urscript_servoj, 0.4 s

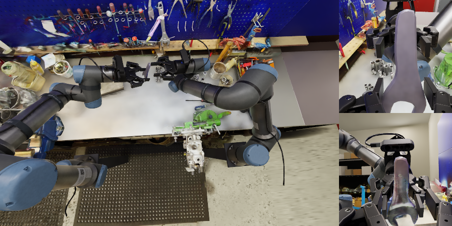R joints -49 -135 -84 62 147 20, 468 8 382, -17 96 21, 98 18 -2, 61. L joints -103 -97 -116 -14 33 41, 461 48 349, 18 -90 -40, -98 -19 -1, 55. Camera 68 -29 995, 26 -4 -96, -8 -100 2
servoj([-0.8552, -2.3519, -1.4647, 1.0819, 2.5686, 0.3442]) # right
rq_move(78) # right
servoj([-1.8031, -1.6967, -2.0162, -0.2363, 0.5825, 0.7140]) # left
rq_move(94) # left

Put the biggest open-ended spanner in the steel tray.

servoj([-0.9479, -2.1501, -1.8125, 1.0658, 2.2139, 0.3059]) # right
rq_move(79) # right
servoj([-1.6737, -1.5560, -1.9782, -0.6803, 0.7404, 1.1861]) # left
rq_move(212) # left
